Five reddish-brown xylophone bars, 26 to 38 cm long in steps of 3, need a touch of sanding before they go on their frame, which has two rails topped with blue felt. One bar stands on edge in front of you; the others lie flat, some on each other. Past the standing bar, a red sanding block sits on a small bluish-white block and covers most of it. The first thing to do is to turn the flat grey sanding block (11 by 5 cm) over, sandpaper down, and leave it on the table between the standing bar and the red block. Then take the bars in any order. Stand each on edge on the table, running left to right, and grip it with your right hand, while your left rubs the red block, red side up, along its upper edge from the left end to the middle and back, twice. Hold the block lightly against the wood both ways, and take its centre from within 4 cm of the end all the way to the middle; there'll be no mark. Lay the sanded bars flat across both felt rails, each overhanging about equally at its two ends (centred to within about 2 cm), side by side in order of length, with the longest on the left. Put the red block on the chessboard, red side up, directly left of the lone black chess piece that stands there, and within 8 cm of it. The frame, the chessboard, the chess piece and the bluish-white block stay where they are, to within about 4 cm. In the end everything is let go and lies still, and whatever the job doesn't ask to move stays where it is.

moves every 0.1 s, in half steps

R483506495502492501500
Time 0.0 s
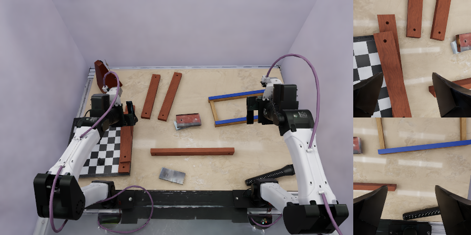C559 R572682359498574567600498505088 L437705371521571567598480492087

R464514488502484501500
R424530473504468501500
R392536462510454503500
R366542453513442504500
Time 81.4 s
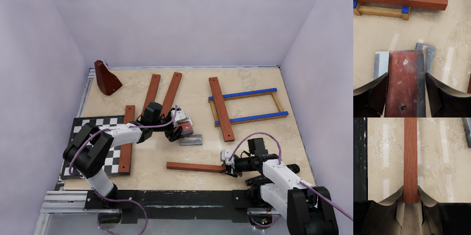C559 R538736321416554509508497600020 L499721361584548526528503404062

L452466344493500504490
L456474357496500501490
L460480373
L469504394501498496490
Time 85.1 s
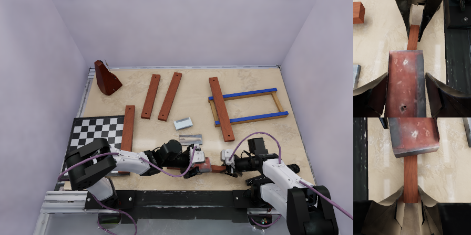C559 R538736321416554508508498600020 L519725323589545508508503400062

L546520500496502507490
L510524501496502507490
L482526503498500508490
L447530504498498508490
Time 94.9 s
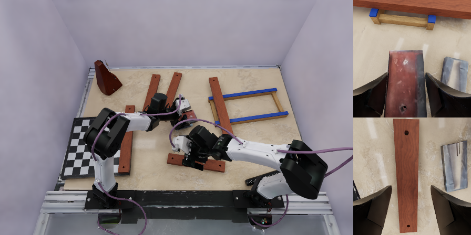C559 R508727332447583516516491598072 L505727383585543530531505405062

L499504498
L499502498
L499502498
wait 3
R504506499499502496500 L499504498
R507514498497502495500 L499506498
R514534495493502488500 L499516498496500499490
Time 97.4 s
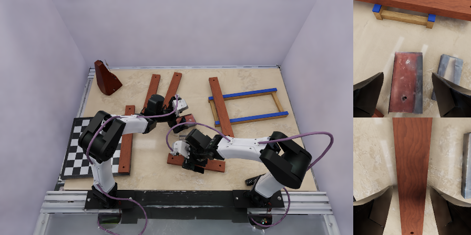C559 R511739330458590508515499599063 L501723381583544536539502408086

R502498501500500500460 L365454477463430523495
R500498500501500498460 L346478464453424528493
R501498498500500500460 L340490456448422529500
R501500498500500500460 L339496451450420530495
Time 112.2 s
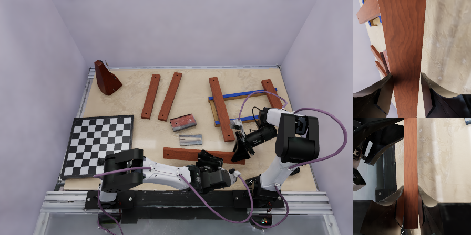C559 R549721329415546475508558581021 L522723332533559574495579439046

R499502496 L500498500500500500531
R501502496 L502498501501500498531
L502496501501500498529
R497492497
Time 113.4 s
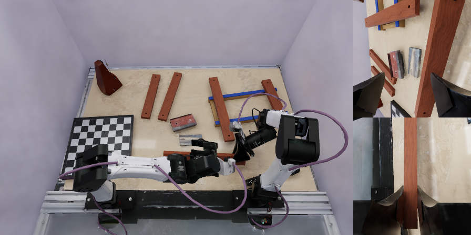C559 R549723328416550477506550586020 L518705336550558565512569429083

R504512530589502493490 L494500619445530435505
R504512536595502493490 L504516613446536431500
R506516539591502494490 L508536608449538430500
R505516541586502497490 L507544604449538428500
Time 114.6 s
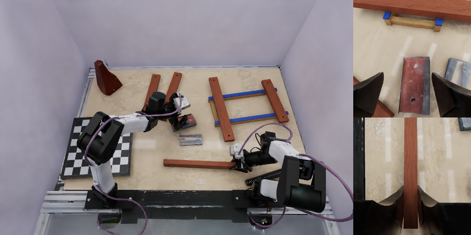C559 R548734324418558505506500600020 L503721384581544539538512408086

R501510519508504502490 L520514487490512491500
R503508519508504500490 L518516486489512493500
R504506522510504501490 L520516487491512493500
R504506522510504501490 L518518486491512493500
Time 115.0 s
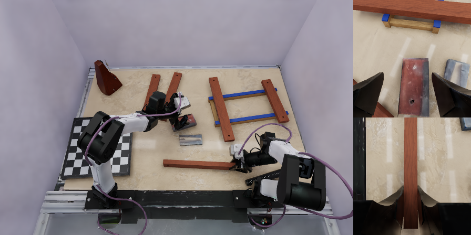C559 R548734324418557504506501600020 L504721384582543537536511407086

R504506522510504501490 L516516488491510493500
R504506522511504499490 L509510490493508496500
R504504522511504499490 L506500493497504497500
R504504522511504499490 L505494497
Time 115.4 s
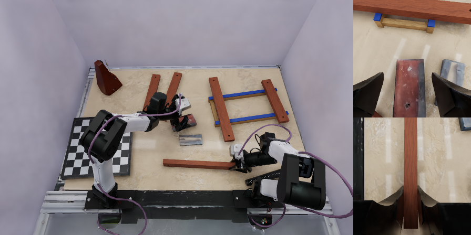C559 R548734325418557506506499600020 L505723382585542533533507406086

R505502518509504498490
R505502514
R502500507
hold
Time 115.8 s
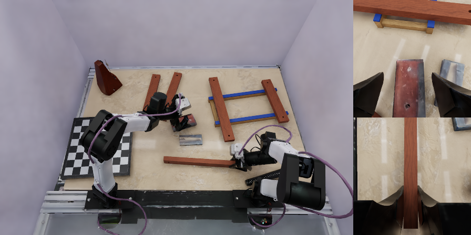C559 R548735327418556509508496600020 L505723382585542532533506406086

hold
hold
R502502494
R500502494
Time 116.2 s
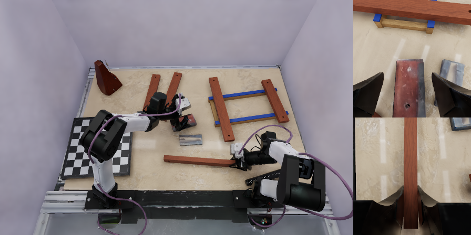C559 R549734328418557510509495600020 L505723382585542532533506406086

R500502494
R500502494
R502502494
R502502494
R501502496
R501504498 L498504499
R501506498496500501490 L498510499499500502500
R500506500 L497526497495500503500
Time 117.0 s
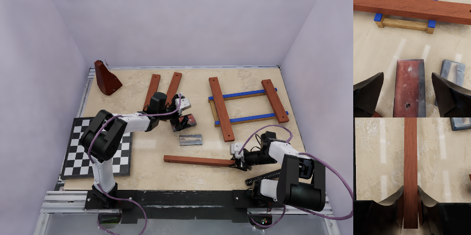C559 R549735327418556510509496600020 L505723383584542533533506406086

R500508500493500502490 L495542495492502506500
R501506502 L496556491490502508500
R503506505 L495570488485502508500
R504502507 L497564489487502509500
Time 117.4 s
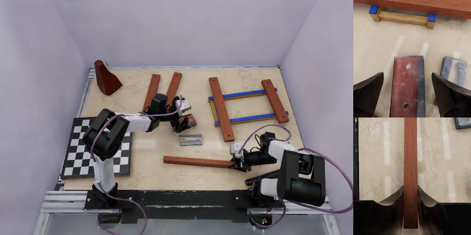C559 R548735326417556507509500600020 L505728382583545531533504406086

R504502507 L496550491490502508500
R504500509 L498532493495504505500
R504500509 L497524495495502503500
R504500509 L497522495
R504500509 L500522494495504503500
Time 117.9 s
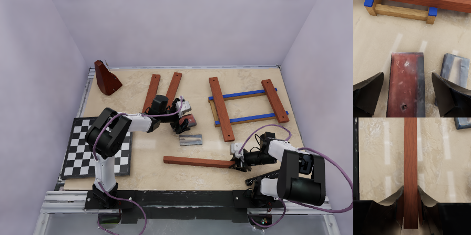C559 R548735326417556507509500600020 L504730382583547530533502406086

R504500509 L500522494495504503500
R504500507 L500522494495504503500
R504500507 L500520492
R504502507 L500512492
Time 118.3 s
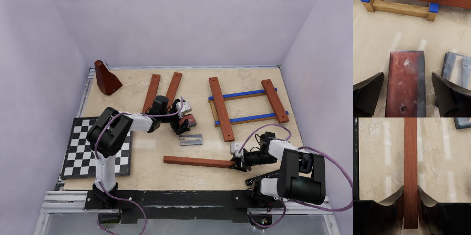C559 R548735326417555507509500600020 L504733382582548530533501406086

R502502507 L500504494499502502496
R502500507 L500500494
R502500507 L499500496500502500460
R502502507 L499500498500500500460
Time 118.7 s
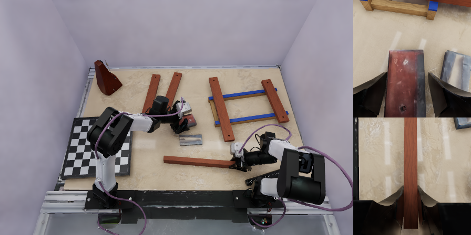C559 R548735327417555507509500600020 L504733381582549529532502405067

R502500507 L499498498500500500460
R503500505 L501500496498500499460
R503500505 L499500498498500499460
L499500498498500499460
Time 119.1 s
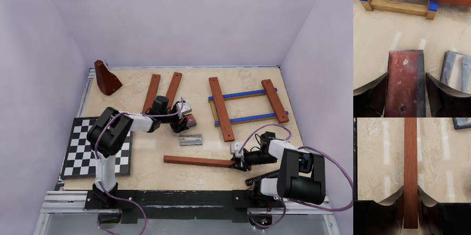C559 R548735327417555508509499600020 L504733381582549529532502405062

L502484501502500499490
L504466501505500495490
L498440491510500492490
L493412481513498491490
L475406441510496492490
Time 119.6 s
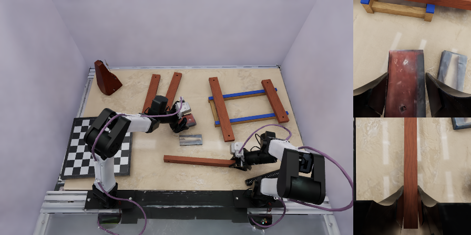C559 R548735328417556508509498600020 L503728379583547530532503405062

L459414408505494495490
L443442368496492501490
L434466349488490507490
L433482351488488507490
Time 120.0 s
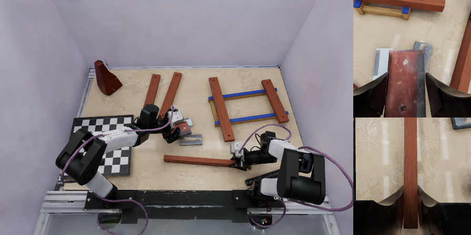C559 R549735328417556508509498600020 L496718359584546529532503405062

L435488360492486506490
L445508383495488503490
L452528402498488501490
L463542432498490501490
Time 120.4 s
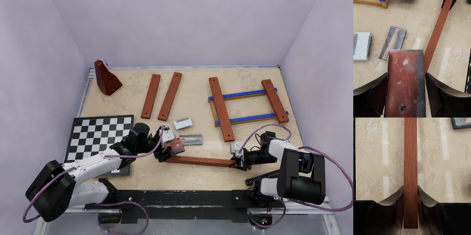C559 R549735328417556508509498600020 L489716340584547529532502405062

L472546453497490503490
L484526483499490502490
L493506502502490499490
L499494512505492495490
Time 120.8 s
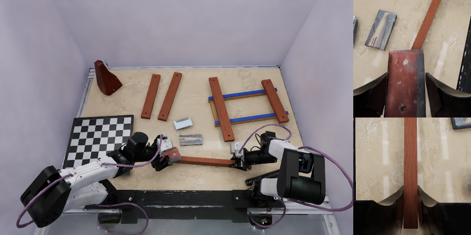C559 R549735328417556508509498600020 L485723332582551527532500405062

L501492513505492495490
L501492513505492495490
L501492513505492495490
L501492511505494495490
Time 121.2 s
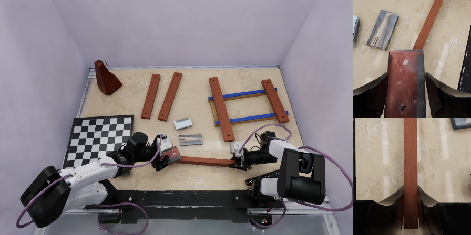C559 R549735328417556508509498600020 L485722333581550529534500406062

L502494509505496497490
L501494504
hold
hold
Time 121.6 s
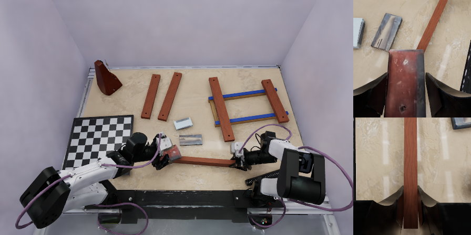C559 R549735328417556508509498600020 L485721334581548532536502407062

hold
hold
L501504498
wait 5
L503508505503500497490
L508514510506500493490
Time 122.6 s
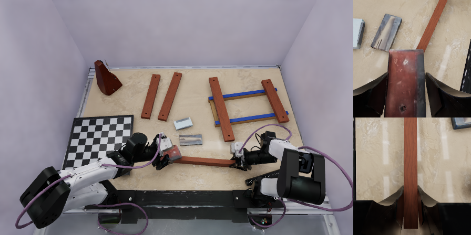C559 R549735328417556508509498600020 L486722334582548532535502406062

L502536507504500495490
L497546503501500498490
L508524502
L512518493497504503490
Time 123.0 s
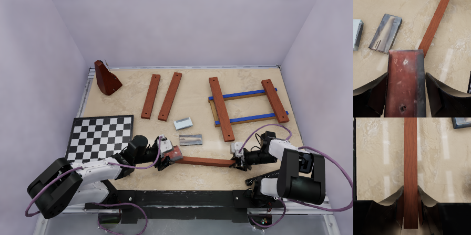C559 R549735327417556508509499600020 L487726335583544533535503406062

L528514487494508507490
L547510488494510507490
L564510487492514506490
L570510488492512506490
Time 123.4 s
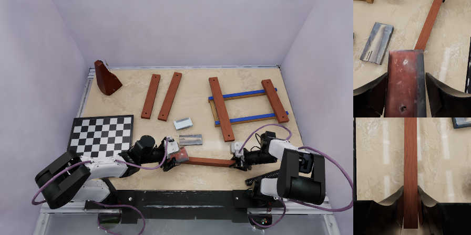C559 R549735327418556508509499600020 L494726334585545528529504404062

L570512488492512506490
L569514490494512507490
L569514492494512507490
L568514494494510507490
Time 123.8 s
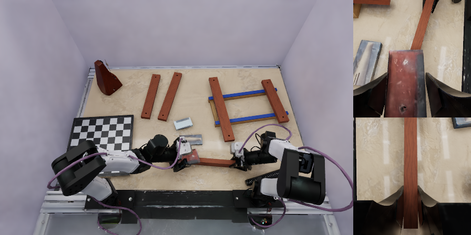C559 R549735327418556508509499600020 L507726332587545519520503402062

L566516493493510509490
L568516494495508509490
L568518494495508509490
L568520494495508509490
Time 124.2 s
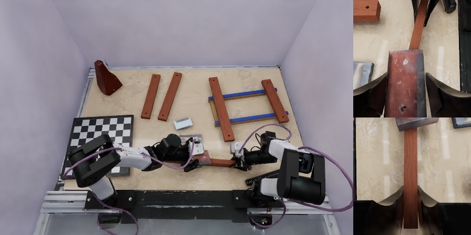C559 R549735327418556508509499600020 L519726330589544513513503401062

L566520495495508509490
L566522495495508511490
L555520496495506511490
L544520498495506511490
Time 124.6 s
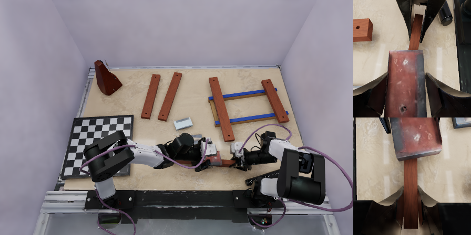C559 R549735327418556508509499600020 L530726330590543509509503400062

L506522502495500509490
L476524504496496507490
L436528505495492509490
L405532507495488509490
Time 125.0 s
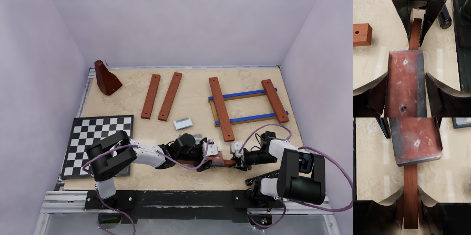C559 R549735327418556508509499600020 L530726330591541509508504400062

L379538508492484514490
L371542510491482516490
L373542509491482516490
L372544506491482518490
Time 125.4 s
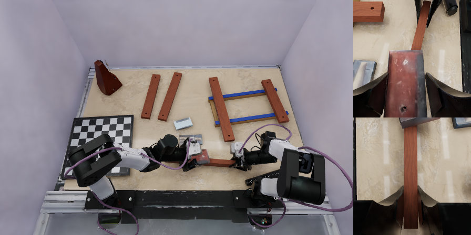C559 R549735327418556508509499600020 L514726332590540517517503402062

L370546504491480518490
L369548501490480520490
L368550497488480522490
L367552494487480523490
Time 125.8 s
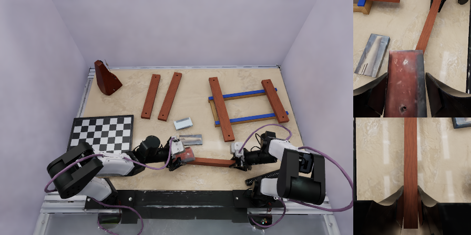C559 R549735327418556508509499600020 L500726334588540525526503404062

L384546493486482521490
L403542492486484519490
L447534488489494518490
L483526487489500516490
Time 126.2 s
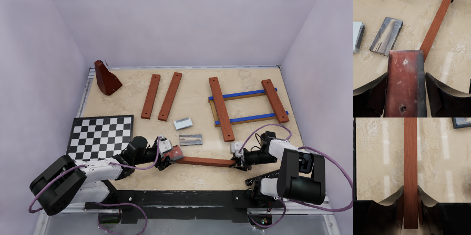C559 R549735327418556508509499600020 L488726336585541534536503407062

L521522483490508514490
L545516486492512512490
L564518485492516512490
L566518487493516511490
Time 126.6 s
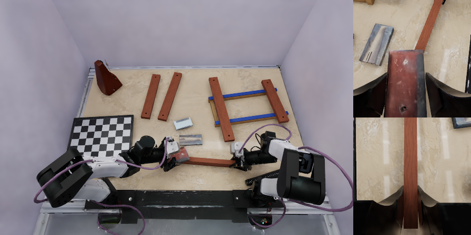C559 R549735327418556508509499600020 L496726333586543527528503404062

L565518489493514511490
L564520487493514511490
L564520487493512511490
L565522489493512511490
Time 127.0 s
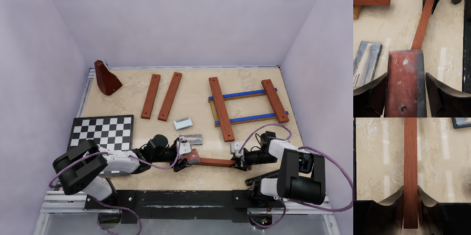C559 R549735327418556508509499600020 L507726332588544519520503402062

L564522493495508511490
L564522493495508511490
L564524493495508511490
L564526495492508512490
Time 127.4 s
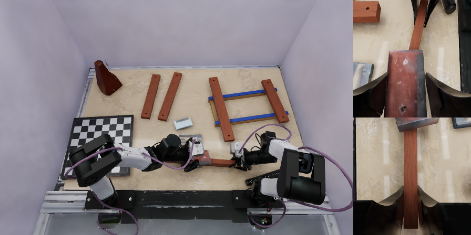C559 R549735327418556508509499600020 L519726331589543513513503401062

L564526495492508512490
L562528494492508512490
L550526493494506513490
L541526495494504513490
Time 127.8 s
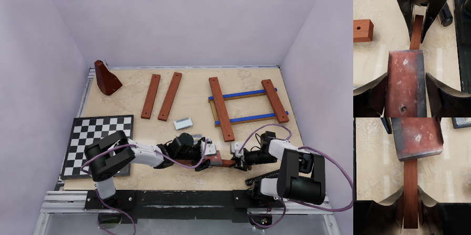C559 R549735327418556508509499600020 L531726330590542509508503400062

L505528497495500511490
L476530504495496509490
L434534507495492511490
L403538506495488511490
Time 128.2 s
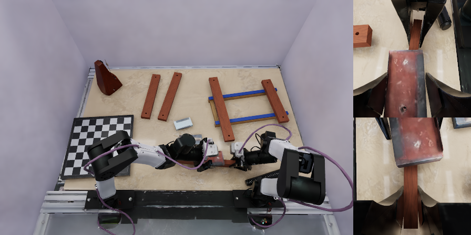C559 R549735327418556508509499600020 L531726330591540509508504400062

L376544507491484516490
L369546509491482518490
L369548509491482518490
L370548506490480520490
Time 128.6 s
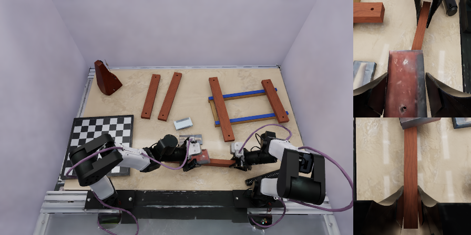C559 R549735327418556508509499600020 L515726332590540517517503401062

L368550503490480520490
L367552501490478522490
L365552500488478522490
L365554500487478523490
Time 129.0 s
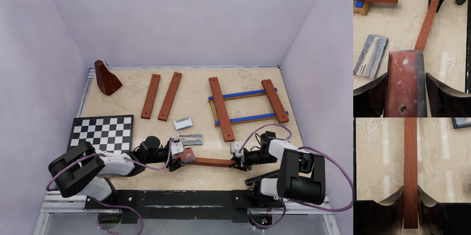C559 R549735327418556508509499600020 L499726334588539526527503404062

L379560494485480525490
L394564485482484526490
L421550476480490528490
L440536471477494529490
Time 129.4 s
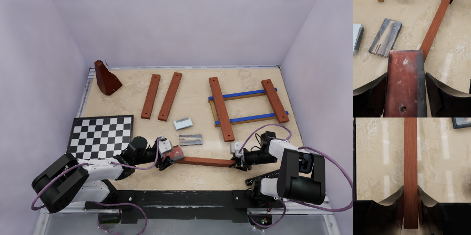C559 R549735327418556508509499600020 L488726336586540533535503406062

L460506479483498524490
L477476492491498516490
L485478500495498511490
L492480506498498508490
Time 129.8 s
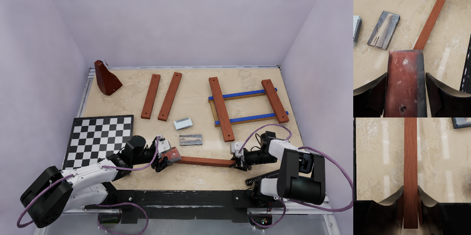C559 R549735327418556508509499600020 L485724333583546532535500406062

L494492507
L495494509
L501486513
L502484515
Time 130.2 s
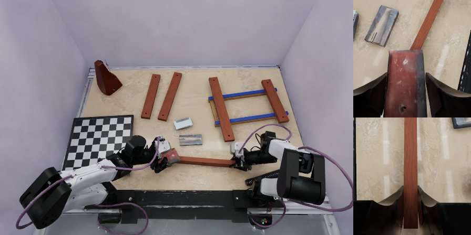C559 R549735327418556508509499600020 L484725332581549530535499406062

L502484515
L499490510
L499498504
hold
